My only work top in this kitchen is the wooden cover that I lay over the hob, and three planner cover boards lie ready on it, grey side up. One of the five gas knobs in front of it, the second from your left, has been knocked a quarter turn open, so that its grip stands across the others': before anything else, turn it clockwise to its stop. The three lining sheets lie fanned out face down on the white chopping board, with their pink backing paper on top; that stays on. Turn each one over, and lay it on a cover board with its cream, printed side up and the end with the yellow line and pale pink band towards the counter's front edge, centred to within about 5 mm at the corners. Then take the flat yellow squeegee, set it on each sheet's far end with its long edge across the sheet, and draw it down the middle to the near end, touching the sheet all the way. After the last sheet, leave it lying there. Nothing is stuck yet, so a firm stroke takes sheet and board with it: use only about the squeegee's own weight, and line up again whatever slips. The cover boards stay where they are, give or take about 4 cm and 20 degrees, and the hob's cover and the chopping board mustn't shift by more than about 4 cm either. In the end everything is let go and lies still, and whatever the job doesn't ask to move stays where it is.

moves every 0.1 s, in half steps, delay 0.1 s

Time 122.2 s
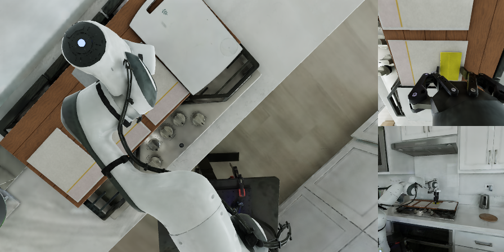C599 R465674268501600498430502572067e522602162

R521498479
R531498466
R540498458
R545498446
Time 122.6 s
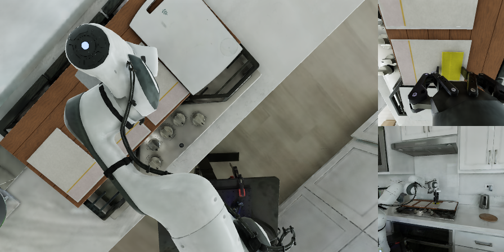C599 R468674266502600498430503572067e524599161

R550498439
R548498435
R547498431
R543498429500500506500
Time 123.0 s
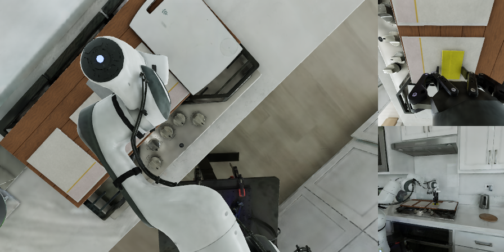C599 R475674262504600499430504571067e528591156

R541498428499502507500
R540498429499502507500
R540498429500502508500
R526500444501500507500
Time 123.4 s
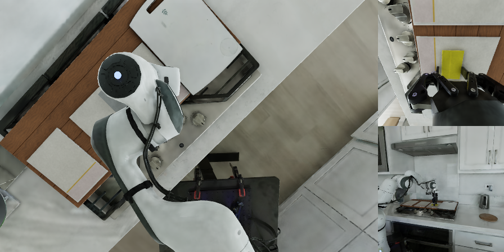C599 R482674255504600498430505572067e532584150

R523498446501500507500
R519500451501500507500
R516500453503502508500
R510498462503502508500
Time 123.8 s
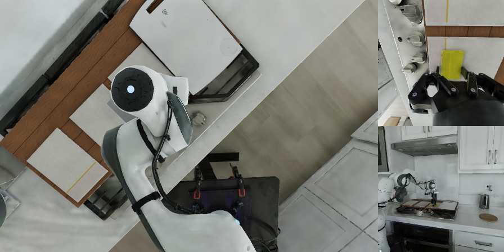C599 R486674250505600498430505571067e535579145

R510498465501502507500
R507498467501500507500
R506498469501500507500
R507498470503500508500
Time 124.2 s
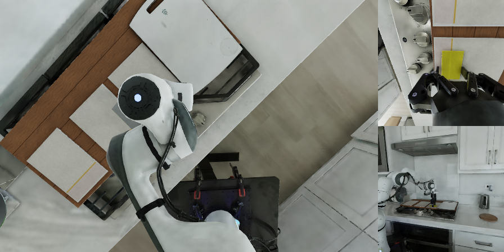C599 R489674247505600498430505571067e536577142

R507498470503502508500
R507498470503502508500
R503498475501502507500
R499498479501502507500
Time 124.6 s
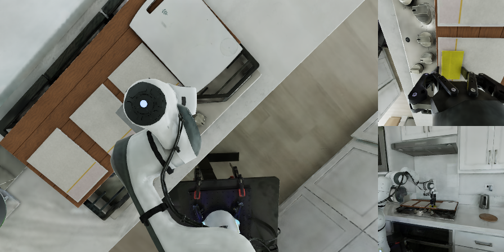C599 R491674245505600498430505571067e537575140

R494498483503502508500
R492498486503502508500
R493498487503502508500
R493498487501502507500
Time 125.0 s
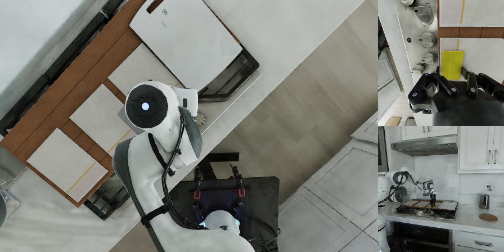C599 R491674244504600498430504571067e537574139

R494498489501500507500
R497498492
R499498496
hold
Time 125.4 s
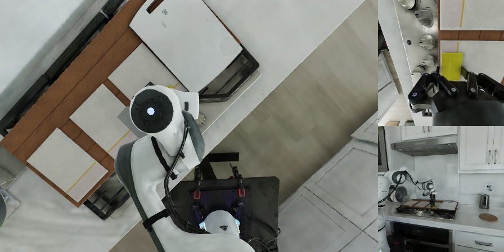C599 R491674242501600499430502572067e538573137

hold
hold
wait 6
R499502504500500500506
R497504506501500501506
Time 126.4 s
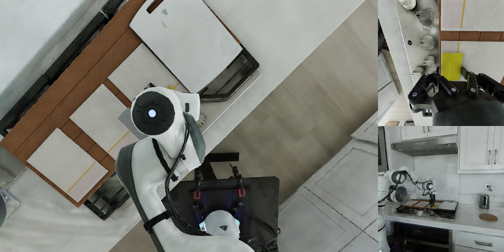C599 R491673242501600499430501572068e538573137

R497504508
R497506511
R497506508
R499506507
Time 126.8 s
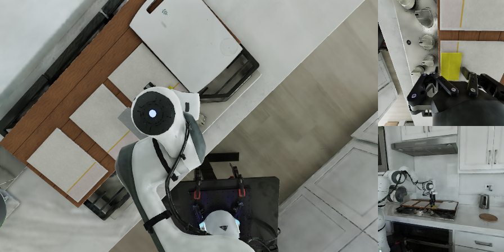C599 R490673242500600499430501572073e538573137

R499504507
R499502507
R499502507
R497502506
R499500504
R499500504
R499498504
R499498504500500500479
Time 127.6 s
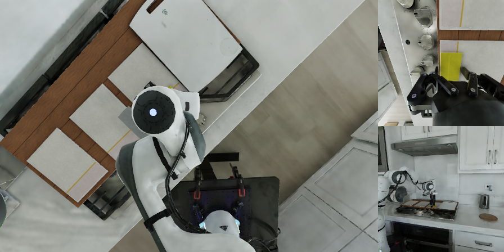C599 R490674243500600499430501572073e538573137

R500500503500500500479
R500500500500500500483
R501500499500500500492
R503502497499500499494
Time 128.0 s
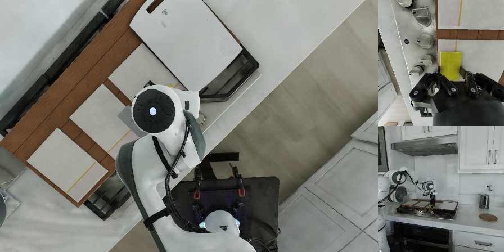C599 R490674244500600500430500572059e538574138

R503502497499500499494
R503502497499500499494
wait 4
R497474497
R494448497
R463444494
R434448490
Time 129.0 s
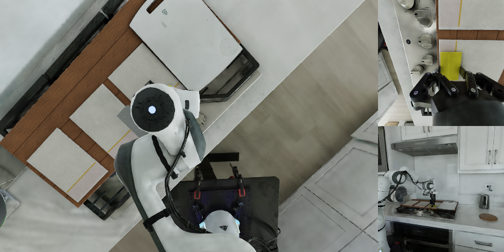C599 R490672244500600499430501572059e538574138

R425462487
R414476484
R410488488
R404494491500506500490
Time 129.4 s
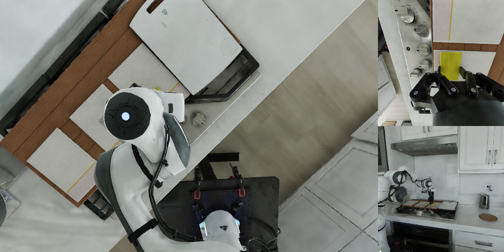C599 R480666241500600499428501570059e535574138

R428496498501508499490
R426496500501508499490
R425494501503506497490
R412492500503506497490
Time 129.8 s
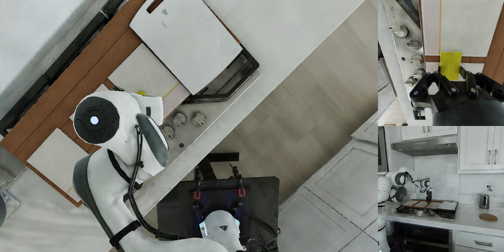C599 R467667239498600498429500570059e532576140

R431490501504506496490
R426492500504506496490
R422492501504506496490
R411490498503506497490
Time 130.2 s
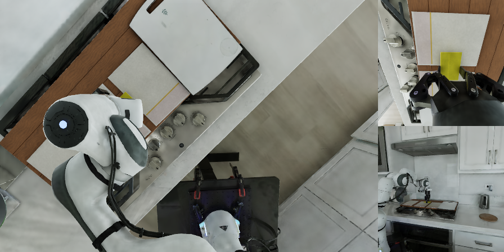C599 R456667238499600498429500570059e528579143

R428490501503506497490
R426494503503506497490
R432494505503506497490
R432496505503506497490
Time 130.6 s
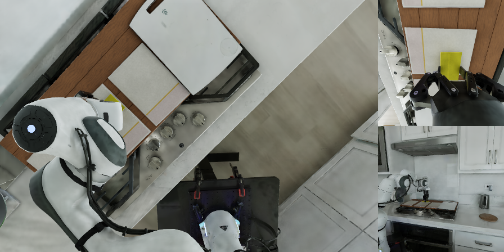C599 R446667236499600498429501570059e523582145

R436496504503506497490
R452494505504506496490
R467502507504506496490
R480508508504506499490
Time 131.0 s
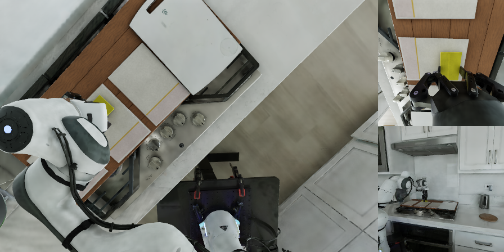C599 R437668235499600498429501570059e518587148

R487512507504506499490
R490512507504506499490
R489510508506506500490
R486508508507506499490
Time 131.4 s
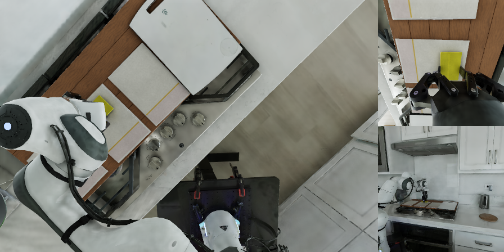C599 R436671235500600496429502570059e517589149

R484508510508506500490
R483506511508506500490
R484502510508506500490
R486496511508506500490
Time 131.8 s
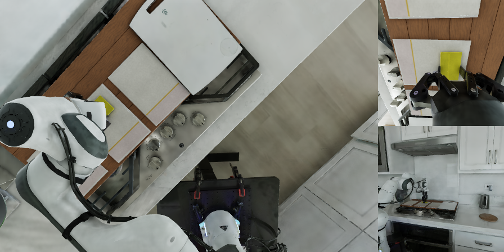C599 R436673235501600496429503571059e517590150

R487496510507504501490
R487496510507504501490
R487496510507504501490
R489496508507504501490
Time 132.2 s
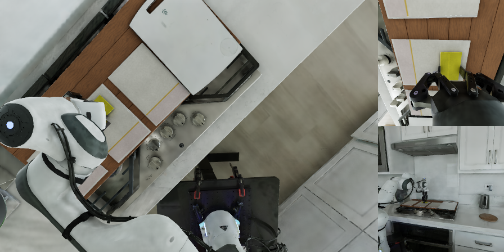C599 R435673235501600497430503571059e517590150

R490496504
R496496501
hold
hold
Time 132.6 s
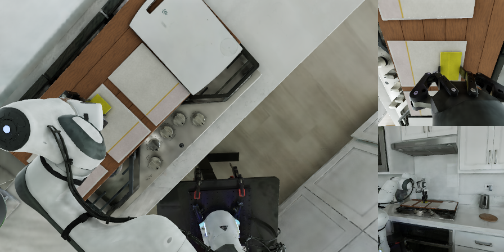C599 R434673236500600500431500572059e516590150

hold
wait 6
R501500499500500500514
R501498499500500500509
R500502497499500499508
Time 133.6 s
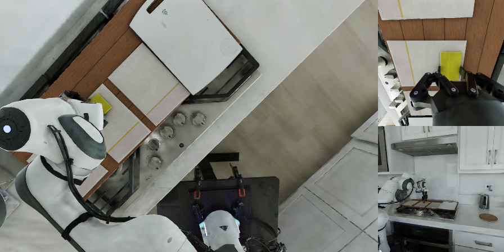C599 R434673237500600500431500572063e516590150

R499504499497500497500
R499504499
R499504499
R499504499
R499504499
R499504499
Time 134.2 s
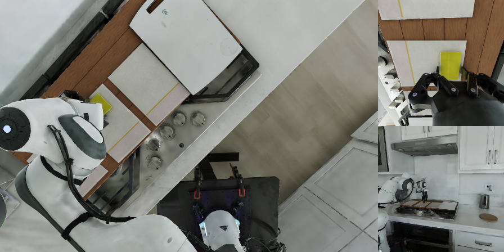C599 R434673237500600500431500572067e516590150

hold
R497502500
hold
hold
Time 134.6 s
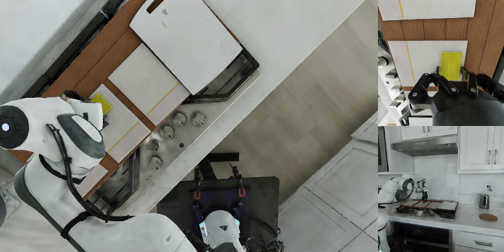C599 R434674236501600498431502572067e516591150

hold
hold
hold
hold
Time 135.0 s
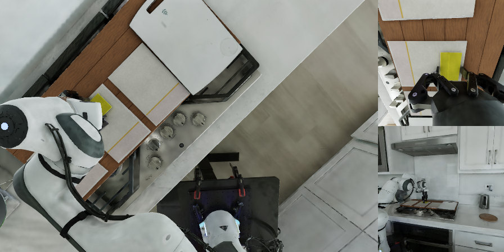C599 R434674236501600498431502572067e516591150

hold
R503500497
R504500496
R509500492
R511500489
R517500483
R523500477
R535500465
R545498455
R554498446
R557498441
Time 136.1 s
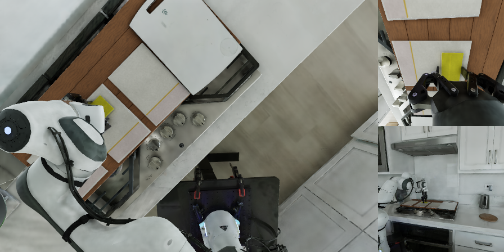C599 R436674234503600498431503572067e517588148

R557498435
R555498434
R555500431500500506500
R555500431500500506500
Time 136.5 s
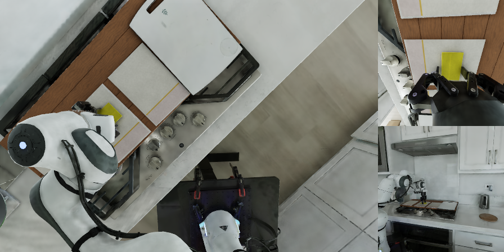C599 R443674228504600498431504572067e522582143

R554500432500500506500
R554500432501500507500
R553500437500498508500
R548500441500498508500
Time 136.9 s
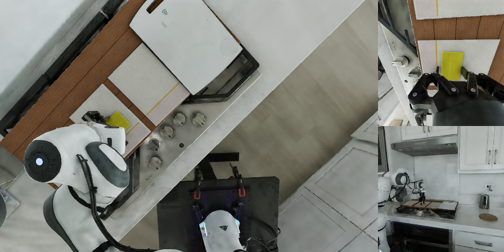C599 R449673221504600498432504573067e526576137

R544500448501496507500
R531502461501496507500
R526502463501496507500
R521504468500496508500
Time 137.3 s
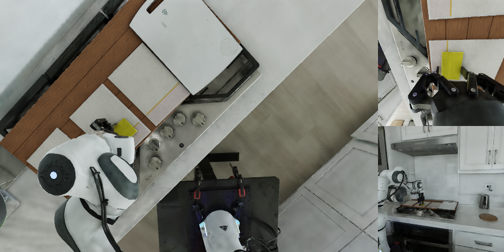C599 R454673216505600499432504573067e529572131

R523504469500496508500
R523502472500496508500
R523502472500496508500
R521502470500496508500
